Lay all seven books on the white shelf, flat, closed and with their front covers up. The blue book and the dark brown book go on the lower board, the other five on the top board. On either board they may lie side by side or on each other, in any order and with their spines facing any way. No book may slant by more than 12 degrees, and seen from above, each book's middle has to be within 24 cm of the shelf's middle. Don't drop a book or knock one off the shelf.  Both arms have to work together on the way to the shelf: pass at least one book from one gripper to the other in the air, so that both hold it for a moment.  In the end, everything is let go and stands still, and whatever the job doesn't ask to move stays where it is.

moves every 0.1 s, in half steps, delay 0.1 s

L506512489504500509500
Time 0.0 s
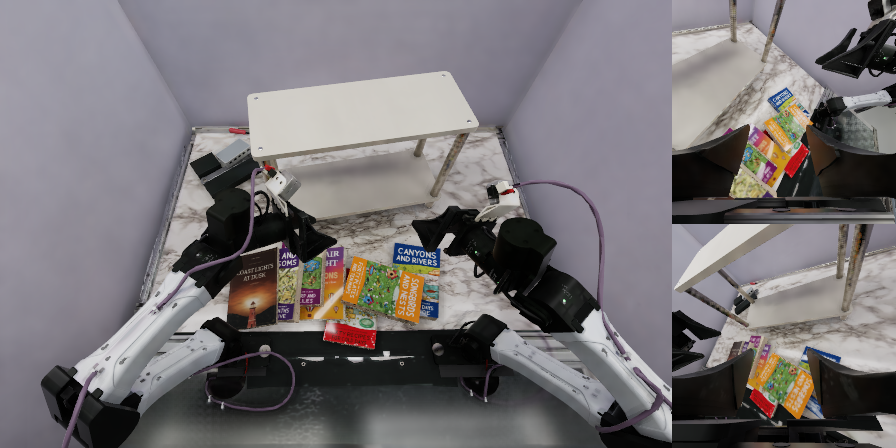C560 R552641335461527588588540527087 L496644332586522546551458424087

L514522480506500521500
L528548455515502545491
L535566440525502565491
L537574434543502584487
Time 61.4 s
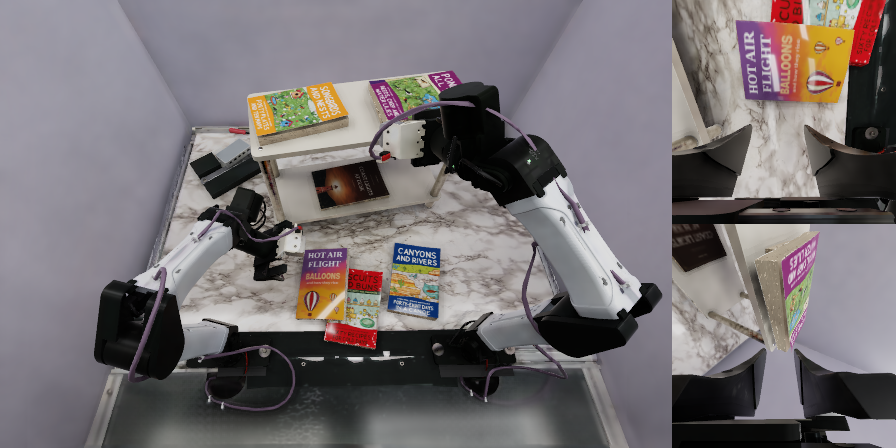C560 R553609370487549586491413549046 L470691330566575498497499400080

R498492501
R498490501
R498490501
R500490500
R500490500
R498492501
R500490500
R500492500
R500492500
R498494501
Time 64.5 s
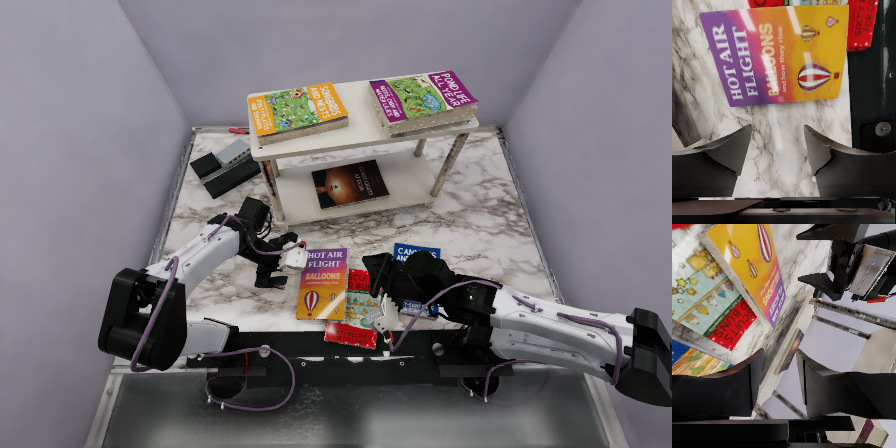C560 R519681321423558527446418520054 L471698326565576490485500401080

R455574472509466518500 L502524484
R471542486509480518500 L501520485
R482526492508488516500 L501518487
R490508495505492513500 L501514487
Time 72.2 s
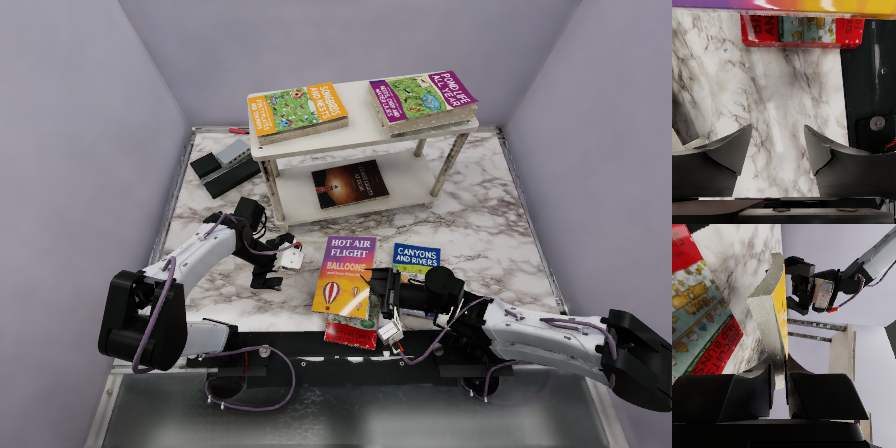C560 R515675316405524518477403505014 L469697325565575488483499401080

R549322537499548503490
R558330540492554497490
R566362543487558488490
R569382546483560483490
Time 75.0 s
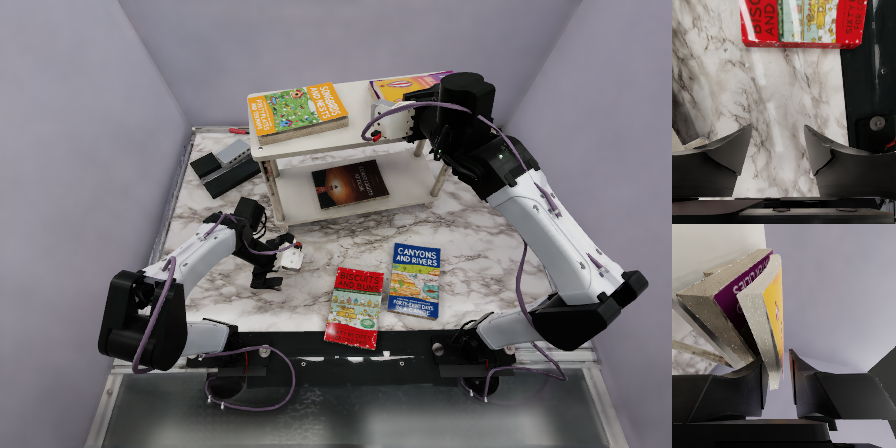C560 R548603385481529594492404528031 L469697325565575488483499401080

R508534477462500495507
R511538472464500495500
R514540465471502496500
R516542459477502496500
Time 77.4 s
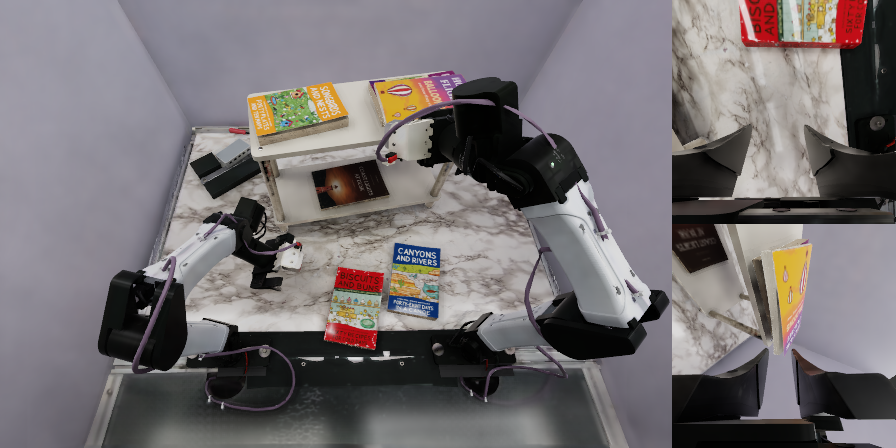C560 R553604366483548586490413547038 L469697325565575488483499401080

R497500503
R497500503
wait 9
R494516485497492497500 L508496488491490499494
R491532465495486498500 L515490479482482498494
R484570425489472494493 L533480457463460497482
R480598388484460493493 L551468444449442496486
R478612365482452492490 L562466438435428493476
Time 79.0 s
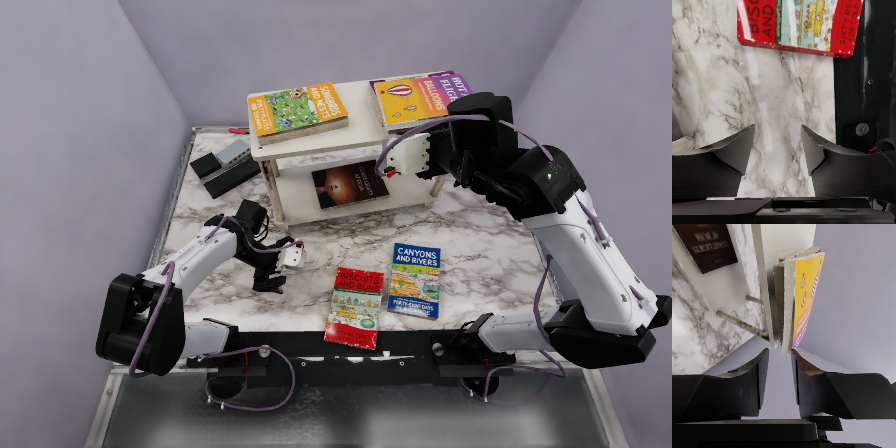C560 R551610360479552583485415550035 L470697320565575487493489401066

R475614364483450494495 L567466440427420489485
R468626373482450492492 L568472454418418489476
R465642381479450489495 L570476464416418487486
R463650388478452487491 L571480479413422486476
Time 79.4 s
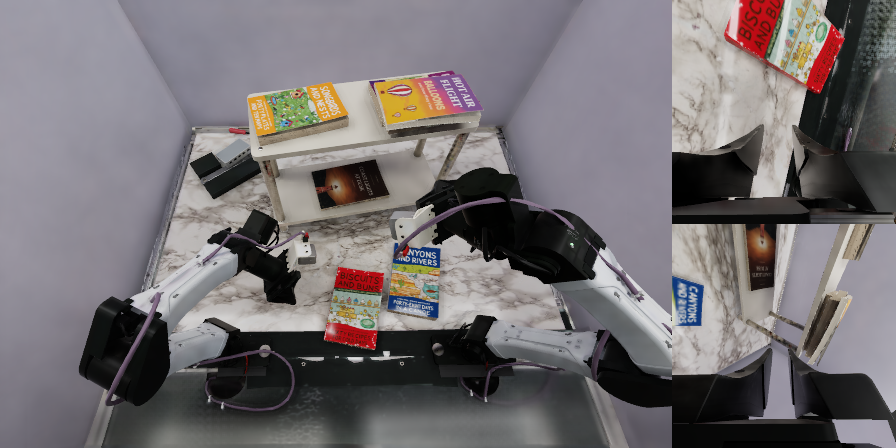C560 R548626338461559571468419549025 L477694310569571487527458413038

R465652393478456487494 L570484488411424487485
R467652397478458487491 L569490501411428485478
R466656402478458487495 L568496510411434485488
R467660408479460485493 L560500517426446486485
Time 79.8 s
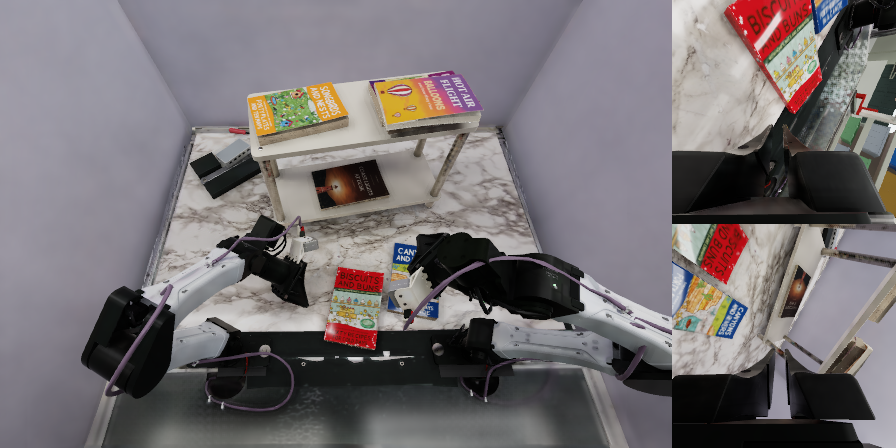C560 R543648321450568553449427545015 L485696307574565485553429454011

R466664412479460485500 L553500520441458486494
R466666417481460484494 L540502519466474485500
R463666420482460486500 L530504516483486485500
R466656429482464488492 L522510513497494486500
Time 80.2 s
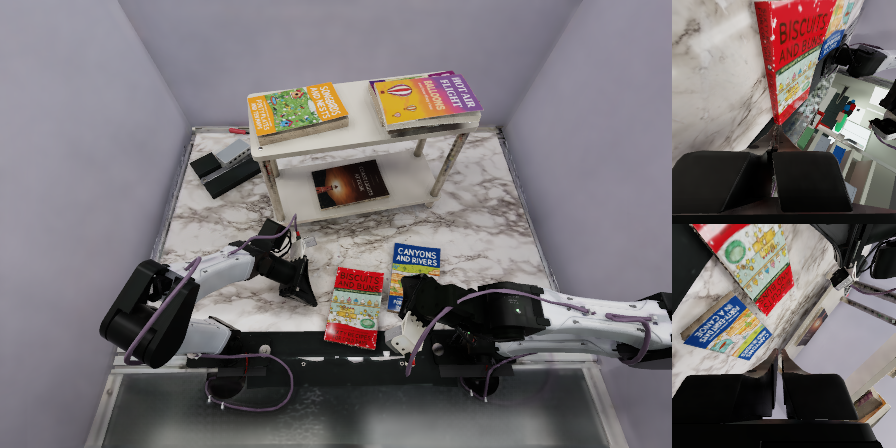C560 R538673308447577536432437536006 L490699307578560484559420490000

R465646438484468491500 L518512512501498487500
R473624457487478494500 L517516511504502488500
R480608471491484499500 L514516509506502487500
R486578482493490503500 L514512509506504487500
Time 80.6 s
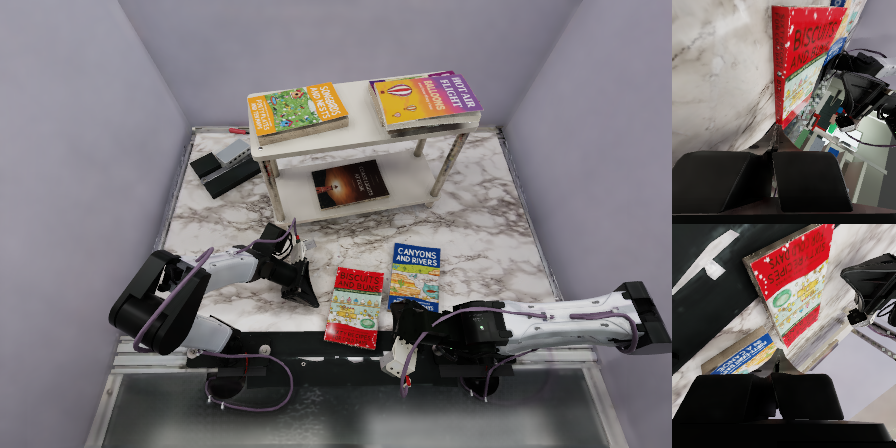C560 R535694300449583524423444530000 L490703308579559484559420494000

R491556488495492504500 L514506508508504488500
R492534490495494504500 L514496509508504488500
R499526492496494500500 L514492509508504488500
R508524493497494497500 L514490508505504490500
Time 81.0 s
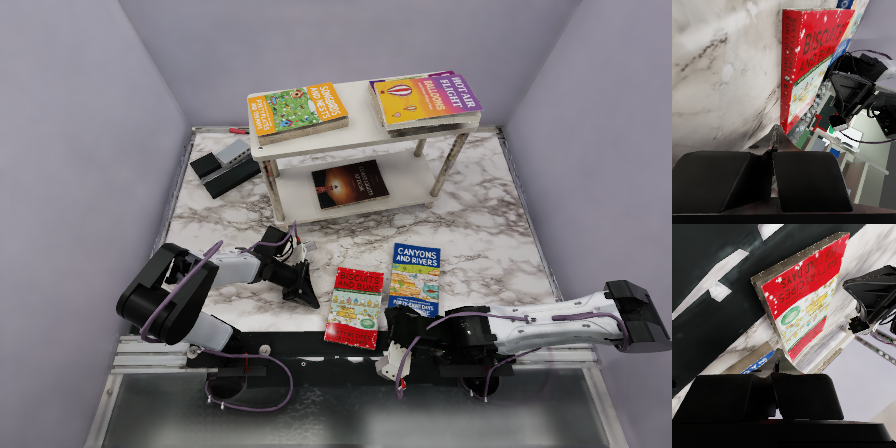C560 R532700299446581522425442530000 L491706308579559485559419494000

R512526493497496493500 L511490506505504490500
R517528494496496491500 L510490505503504490500
R517528494496496491500 L510490505503504490500
R517526494497496493500 L510490505503502492500
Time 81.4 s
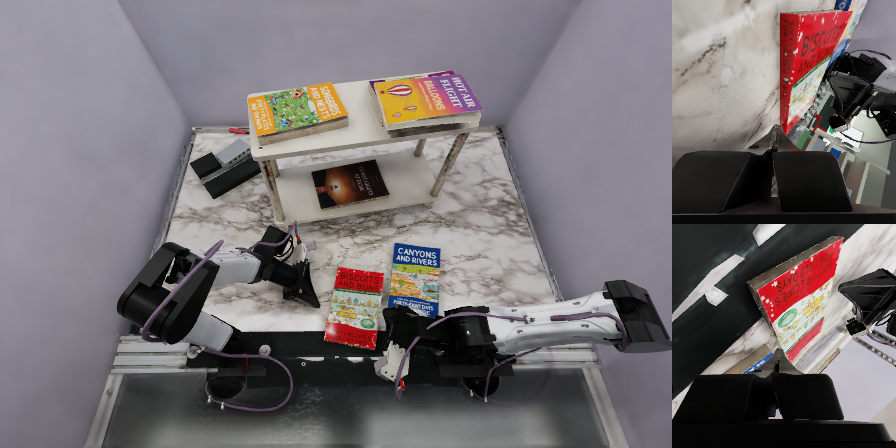C560 R532701299445581522425441529000 L491706308580558485558419493000

R511518496498498494500 L508492503504502494500
R506508498 L506494504
L503496503
hold
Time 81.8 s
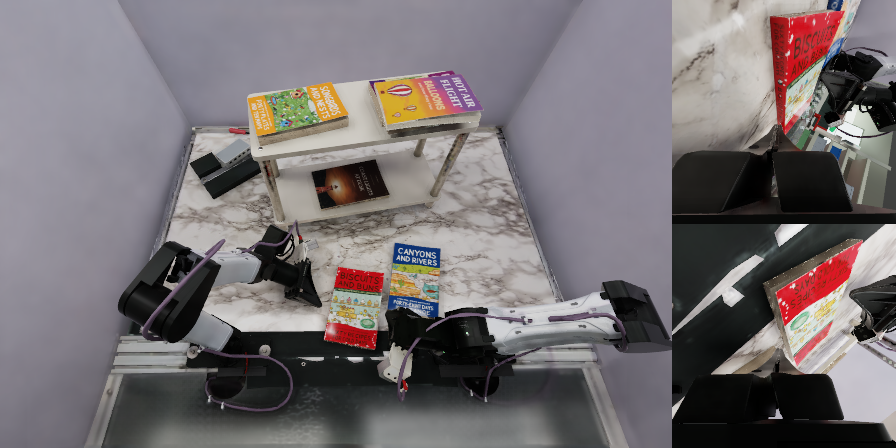C560 R533703298447583520423444529000 L492705309582556484555417491000

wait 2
R499504503 L502502499
R496510501 L502506499
R493522503 L506516500
R490532502 L508526499
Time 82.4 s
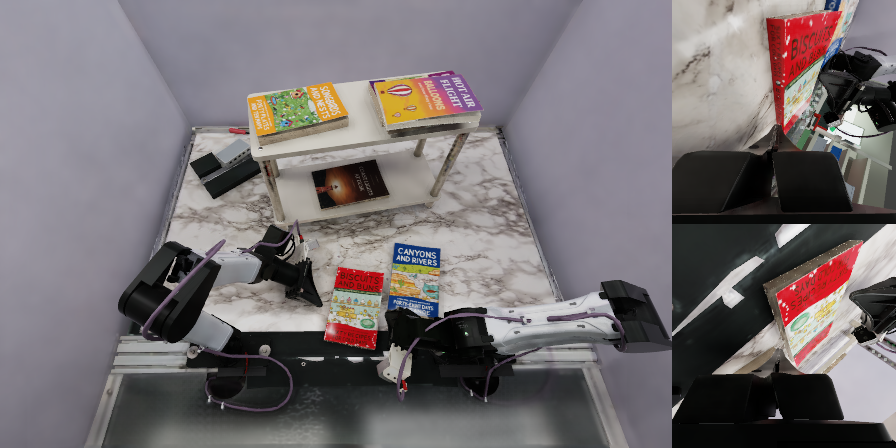C560 R533704298447583520422444529000 L493705309582555485554417490000

R489532504 L515532494
R486524503 L519530493
R484508504500500506500 L529520497
R486500503500500506500 L535514502
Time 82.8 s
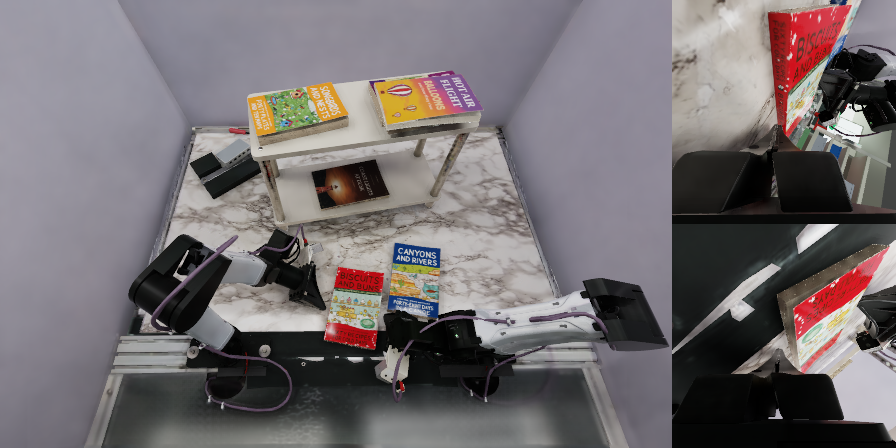C560 R533710298449584519421446528000 L495708307582554482553416491000

R491496504 L538512505503494503500
R495498504 L538514505502492506500
R500500504 L530502510503492501500
R493496503 L524490512506494498500
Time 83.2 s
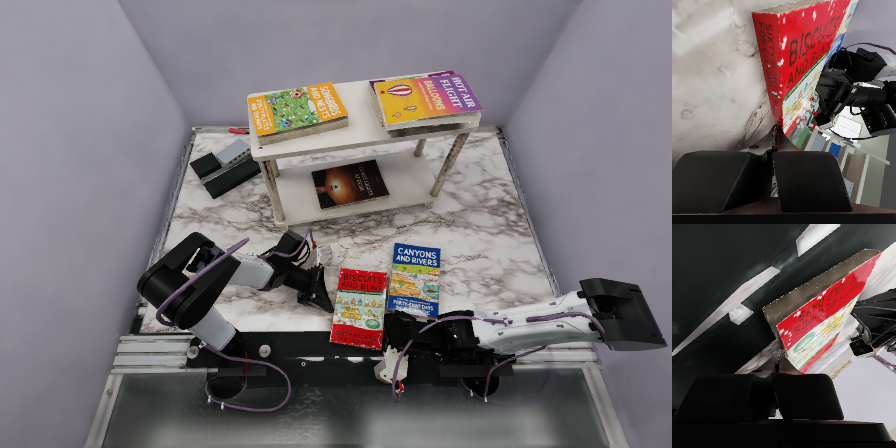C560 R533710298449584519421446528000 L500708306582553481553416493000

R491494504500502506500 L518472514507498491514
R491494504 L517454515511500483507
R491494504 L516436513508500476517
R491494504500502506500 L520416512508500465510
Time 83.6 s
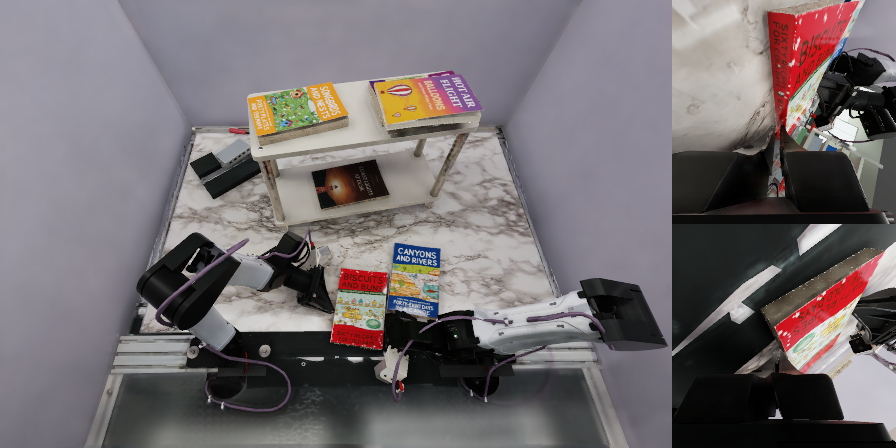C560 R533710298449584519421446528000 L500707306582554482554416495008

R491494504500502506500 L530412506499500453531
R491496504500502506500 L542414497495502444523
R491494504500502506500 L547420495494502445523
R489494504500502506500 L555424494497504448509
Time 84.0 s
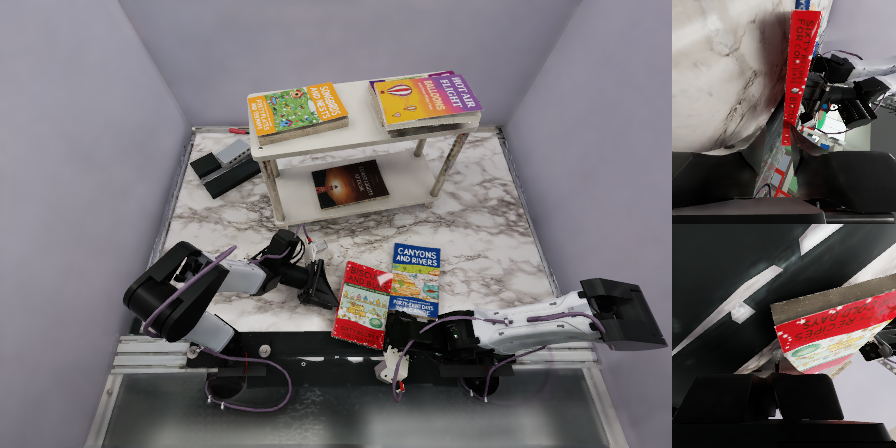C560 R533710298450584519420446527000 L502699307590540485540408498038

R489494504500502506500 L544436498502504461506
R489494504500502506500 L532448500505502474500
R491494504500502506500 L517458506505496485500
R491496504500502506500 L509464507503496490500
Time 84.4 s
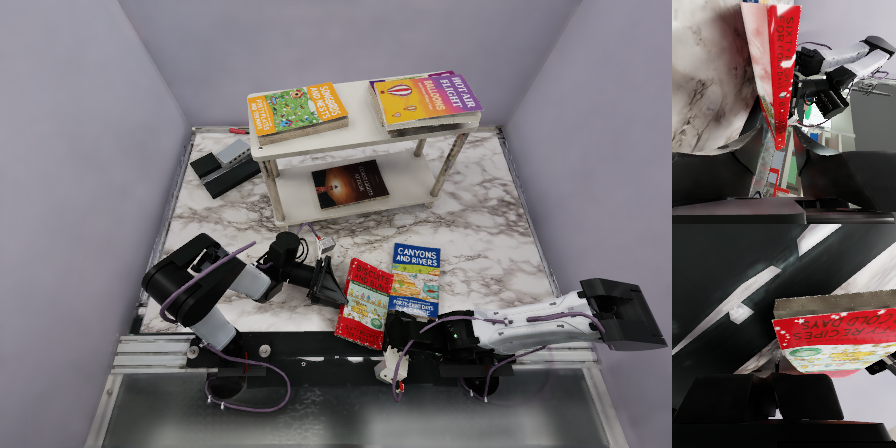C560 R532710298449584519421446527000 L508691305596522480522403499046

R494496502 L507466506505496492500
R494496502 L505468507505496492500
R496496501 L506478504507500495500
L506486504508502499500
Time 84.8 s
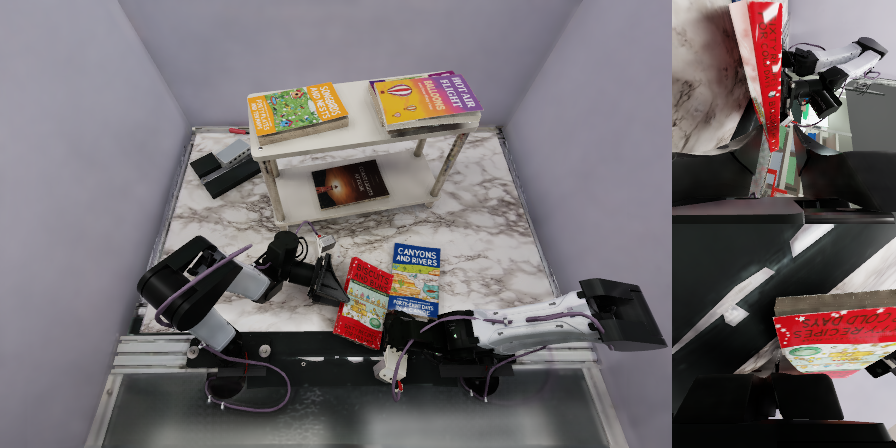C560 R532710298447583519422444528000 L509688306596520481520402500046

L510496503511512511500
L514500503514520520500
L517504504516526526500
L513514501517528532500
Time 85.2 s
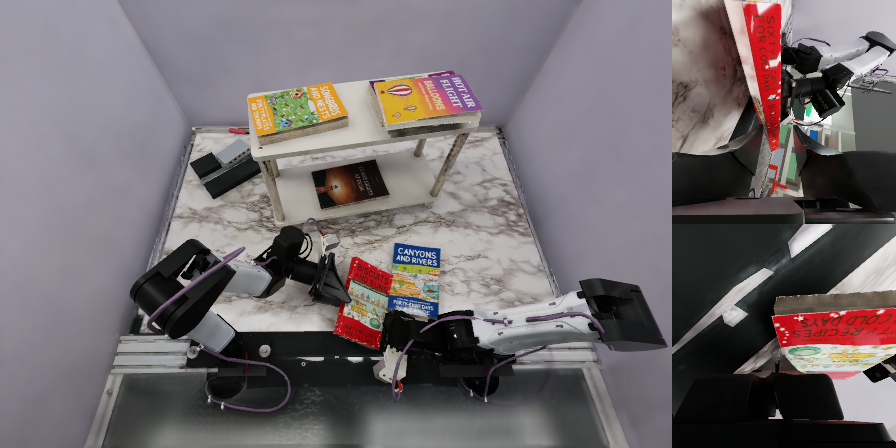C560 R531710298447583519422444528000 L510687306594525476525403497046

L504528494514528537500
L501534491513528540500
L495540493511520534489
L490544495510514531489
